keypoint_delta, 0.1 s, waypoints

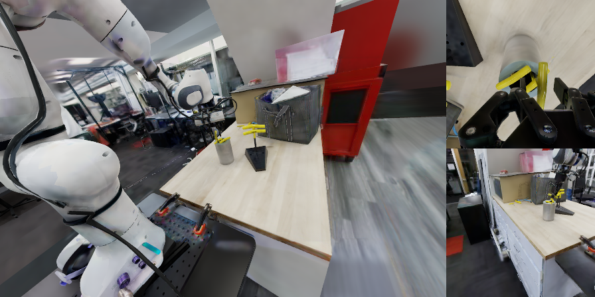R -106 289 704, 0 96 26, -100 0 1, 46. Camera 503, -11 47 87, 98 22 0

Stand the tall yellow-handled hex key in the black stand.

R499500500503499503494500501
